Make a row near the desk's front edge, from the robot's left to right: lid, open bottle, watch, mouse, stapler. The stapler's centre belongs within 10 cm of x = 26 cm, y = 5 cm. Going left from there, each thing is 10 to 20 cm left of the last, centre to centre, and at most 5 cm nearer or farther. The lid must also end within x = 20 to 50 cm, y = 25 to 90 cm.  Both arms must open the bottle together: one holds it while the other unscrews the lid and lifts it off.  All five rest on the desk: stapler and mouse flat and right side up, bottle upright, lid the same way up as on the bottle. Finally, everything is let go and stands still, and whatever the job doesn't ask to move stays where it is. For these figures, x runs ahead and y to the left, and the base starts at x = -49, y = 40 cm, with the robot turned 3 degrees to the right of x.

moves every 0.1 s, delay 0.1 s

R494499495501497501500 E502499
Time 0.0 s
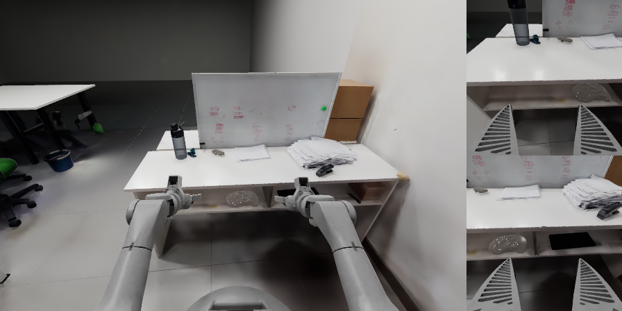C532 R565661411503562578600498497119e552602262 L447658411501564577600498501118e437602263 E500533

R487499490503495502500
R478499482504491503500
R471499476505488503500
R478500480504490502500
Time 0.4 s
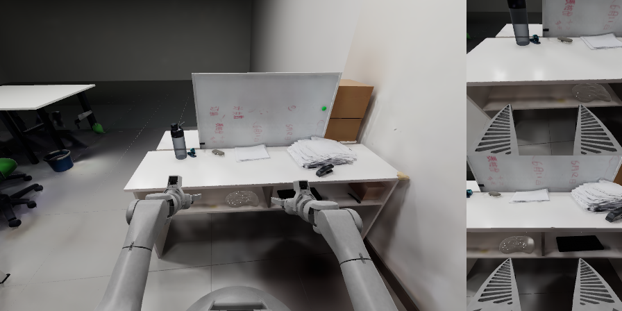C532 R559660407494558581600501507119e554603257 L447658411501564577600498501118e437602263 E500533

R478501479504491503500
R473498477505489504500
R472500476505489503500
R473500476505489503500
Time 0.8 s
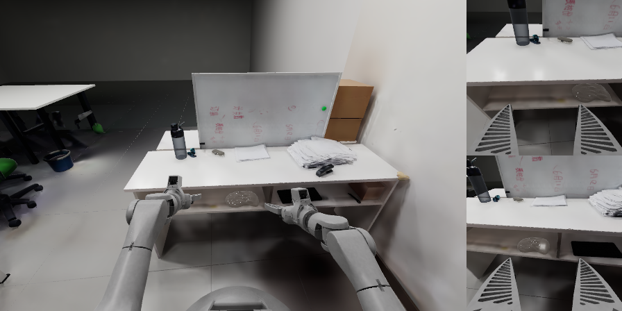C532 R548658399478551583597504523119e560605244 L447658411501564577600498501118e437602263 E500533

R471499475505487504500
R473499476505488503500
R474500476505489503500
R471499475505488504500
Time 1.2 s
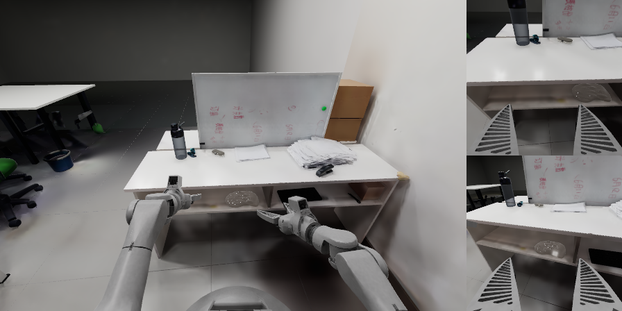C532 R537657390462543582592506539119e565604236 L447658411501564577600498501118e437602263 E500533

R473500476504489503500
R473499476504489503500
R471498475505488504500
R474499477505489503500
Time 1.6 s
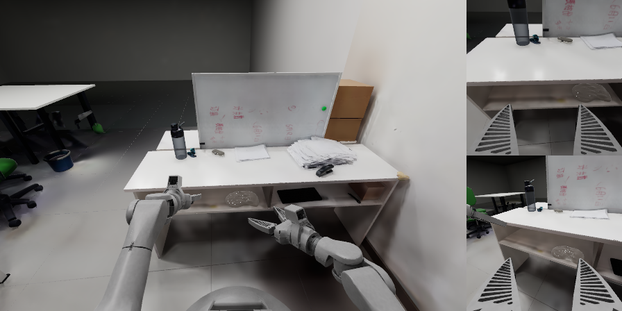C532 R527655382449536578585507552119e568604232 L447658411501564577600498501118e437602263 E500533

R474499477505489503500
R472498476505488504500
R474498477505489504500
R474497478505489503500
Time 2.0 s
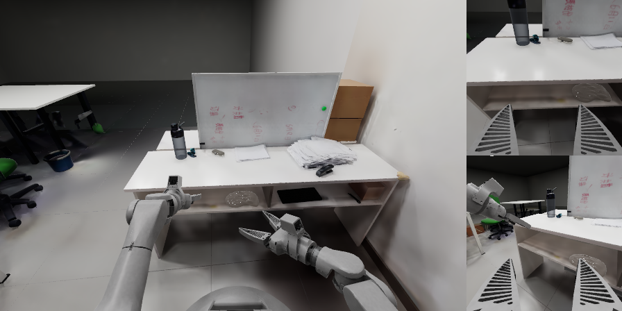C532 R514654372434527570574506567119e571603230 L447658411501564577600498501118e437602263 E500533

R472496477506488504500
R475496480506489504500
R475496480505489503500
R473494479506488503500
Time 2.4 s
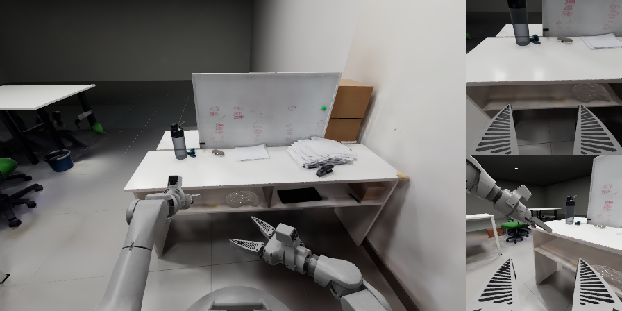C532 R504654363423519561563504578119e571603232 L447658411501564577600498501118e437602263 E500533

R475495481506489504500
R480496484504493503500
R483495487503495502500
R484496488502496502500
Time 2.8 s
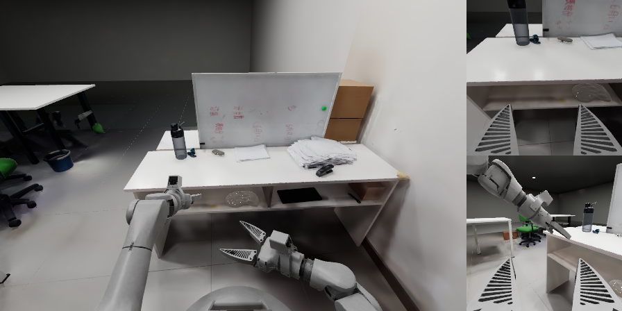C532 R495652356415513551552501585119e570604235 L447658411501564577600498501118e437602263 E500533

R487498490502496501500
R492498494
R493499495
R492500494
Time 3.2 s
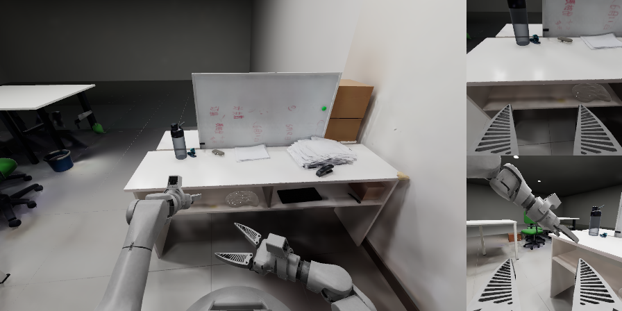C532 R491651353413510548549500587119e570604235 L447658411501564577600498501118e437602263 E500533

R492500494
R494500494
R494501494
R494502494
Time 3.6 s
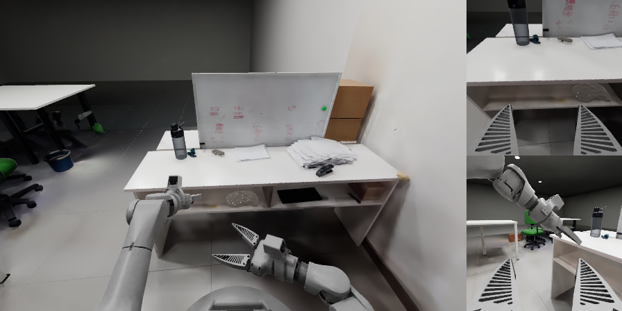C532 R489650351413510548548500588119e569604234 L447658411501564577600498501118e437602263 E500533

R494502494
R494502494
R496502496
R498502498
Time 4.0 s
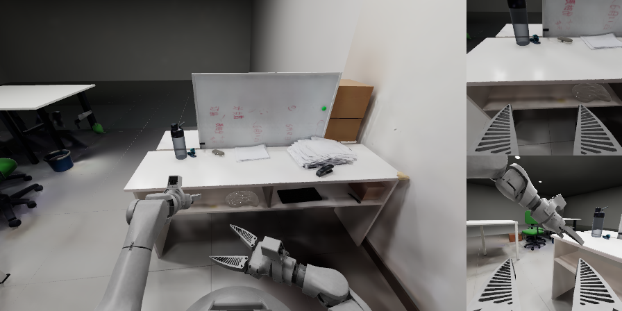C532 R487650350413510548548500588119e569604232 L447658411501564577600498501118e437602263 E500533

R499502498
R499502498
R499501498
hold
hold
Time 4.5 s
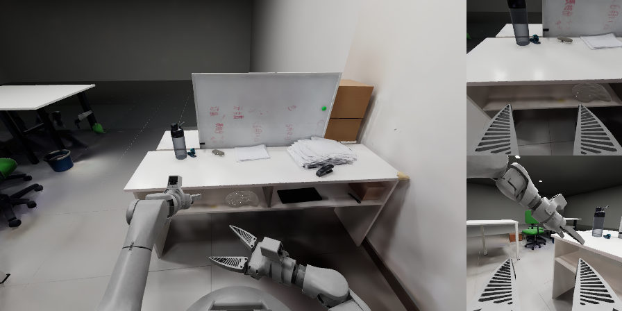C532 R487650349413510548548500588119e569604232 L447658411501564577600498501118e436602263 E500533

hold
L496494496503501500500
L492489492505502500500
L483480484509504499500
L478472479513507498500
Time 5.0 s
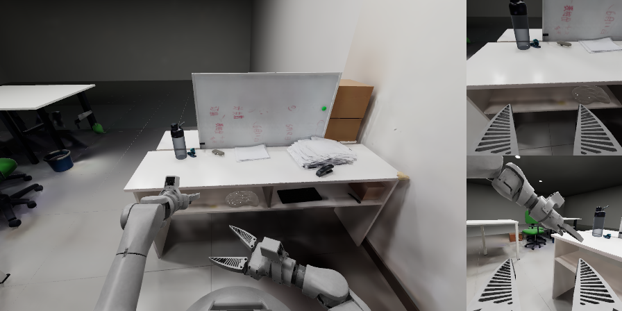C532 R487650349413510548548500588119e569604232 L444654410503559581600497498118e434602258 E500533

L472468473516508499500
L472467469517508500500
L472467468517508500500
L473466468516508499500
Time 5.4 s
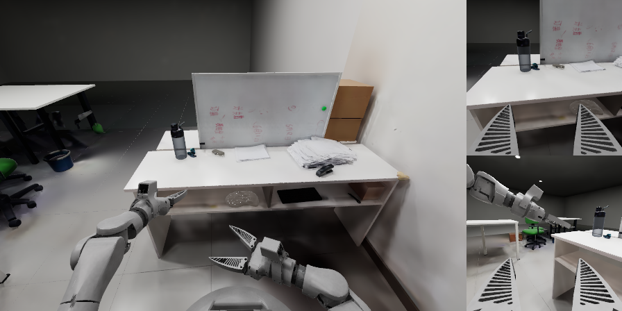C532 R487650349413510548548500588119e569604232 L433639401513538591599497487118e424600238 E500533

L475468471515508499500
L477472473514508499500
L482479479509504499500
L486485484503501500500
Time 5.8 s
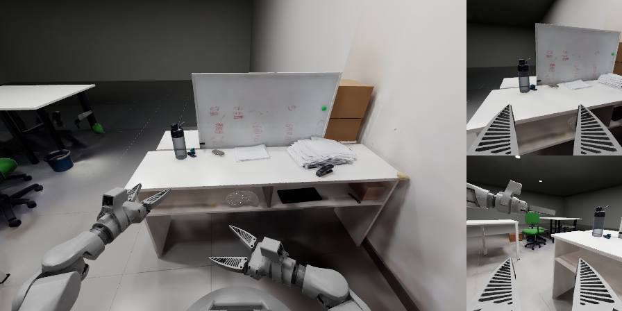C532 R487650349413510548548500588119e569604232 L422624389524517596597499476118e418596224 E500533

L494491491
L499498496
L501501498
hold
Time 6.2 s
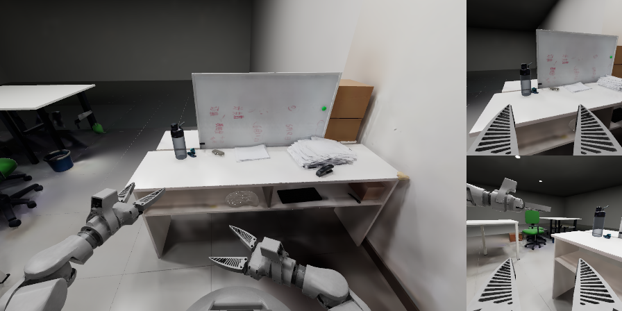C532 R487650349413510548548500588119e569604232 L421622387524516596597500476118e418595222 E500533

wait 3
B505500500
B510500500
B515500501
B518500501
B520500501
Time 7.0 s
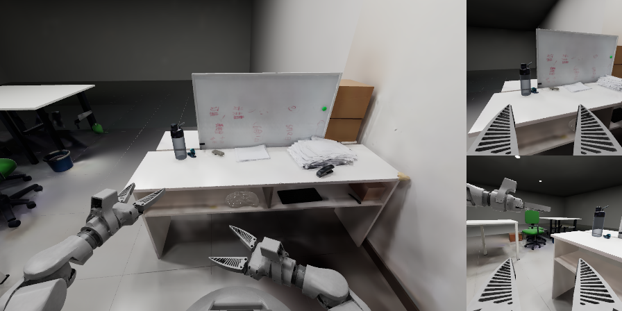C533 R489647351412510547547500588119e573600235 L423619388523517596597499477118e422592222 E500533

B521500501
B522500501
B522500501
B522500501
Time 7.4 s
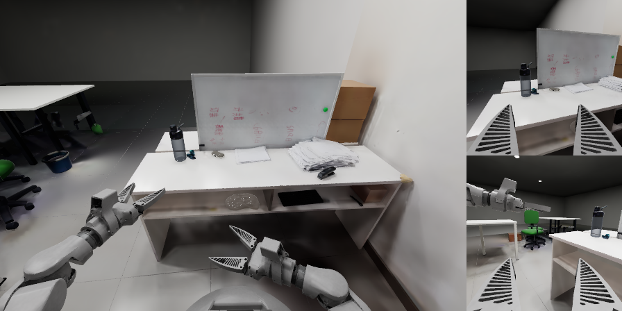C531 R488647351413510548549500587119e570600234 L423618390525517595597499475118e419591224 E500533

B522500501
B522501501
B522501501
B522501502
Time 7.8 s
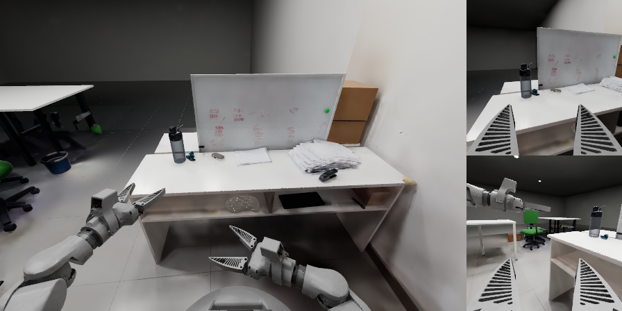C531 R489642349412510547547500588119e573596233 L423614387523517596597499476118e422587221 E500533

B522501502
B521501502
B521501502
B521501502
